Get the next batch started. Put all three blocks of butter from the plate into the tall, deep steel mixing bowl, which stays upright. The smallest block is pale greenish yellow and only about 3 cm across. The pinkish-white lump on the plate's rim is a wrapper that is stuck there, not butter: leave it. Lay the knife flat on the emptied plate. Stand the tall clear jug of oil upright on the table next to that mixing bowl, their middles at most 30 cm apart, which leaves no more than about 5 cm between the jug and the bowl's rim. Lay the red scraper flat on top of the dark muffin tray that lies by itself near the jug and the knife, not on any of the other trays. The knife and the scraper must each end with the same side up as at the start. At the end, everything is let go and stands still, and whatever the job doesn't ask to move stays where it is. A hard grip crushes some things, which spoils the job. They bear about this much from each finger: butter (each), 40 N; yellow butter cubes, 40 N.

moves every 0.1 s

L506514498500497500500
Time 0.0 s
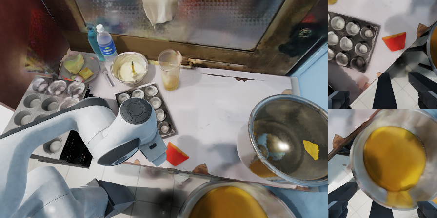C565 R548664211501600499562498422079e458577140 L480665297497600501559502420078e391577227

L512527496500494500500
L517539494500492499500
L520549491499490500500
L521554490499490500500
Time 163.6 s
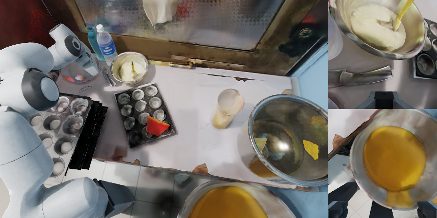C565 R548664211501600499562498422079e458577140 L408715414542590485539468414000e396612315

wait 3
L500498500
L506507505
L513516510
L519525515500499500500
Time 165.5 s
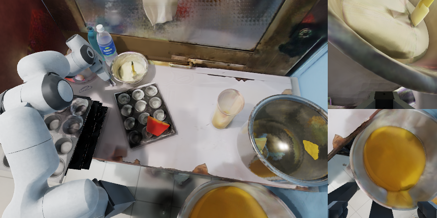C565 R548664211501600499562498422079e458577140 L417734418544589485538466414000e399627322

L500511510
L497509506500499504500
L495507502499500506500
L493506498498501508500
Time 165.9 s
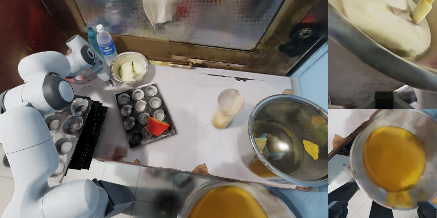C565 R548664211501600499562498422079e458577140 L417735418543589484539466414000e399627323

L492505494497502509500
L491504491496502510500
L490503487496502510500
L489503484495502511500
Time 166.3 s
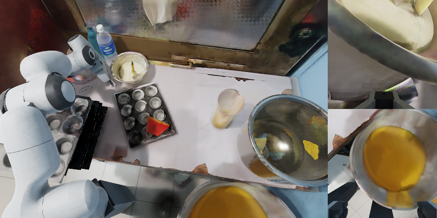C565 R548664211501600499562498422079e458577140 L415735416537591482538468413000e400626323

L489503482495502511500
L489503481494502511500
L490502481494502510500
L493501485495501508500
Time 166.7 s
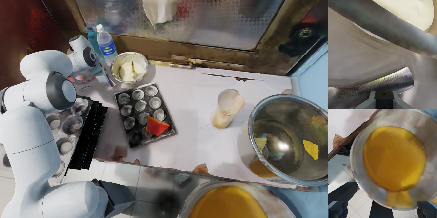C565 R548664211501600499562498422079e458577140 L412736412529593478538468413000e402624322

L496501489496500506500
L497486493497499505500
L497472495498499505500
L492460495500497506500
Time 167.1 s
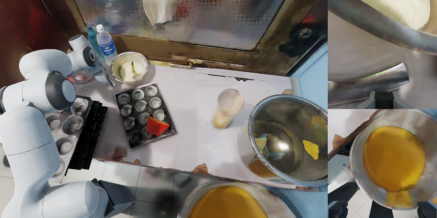C565 R548664211501600499562498422079e458577140 L412735411528593477539467414000e402622322

L488453493502495507500
L484452491503493508500
L481453489504492508500
L486468490503494506500
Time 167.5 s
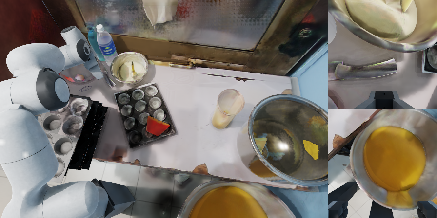C565 R548664211501600499562498422079e458577140 L407719411524595483545473415000e403611316

L491483491502496505500
L496495493501497503500
L499503496500497503500
L500505498500498502500
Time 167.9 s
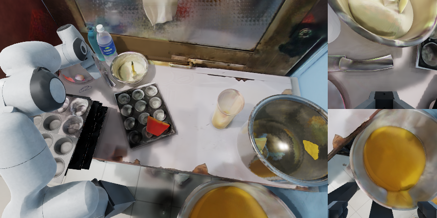C565 R548664211501600499562498422079e458577140 L406716409523596484547475415000e403607314

L500503499500498502500
hold
hold
hold
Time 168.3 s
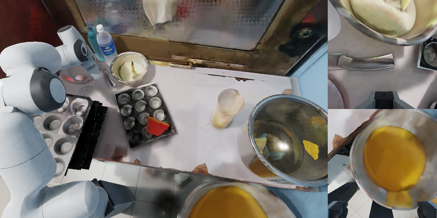C565 R548664211501600499562498422079e458577140 L406717409522596484549475416000e403607314

hold
hold
hold
hold
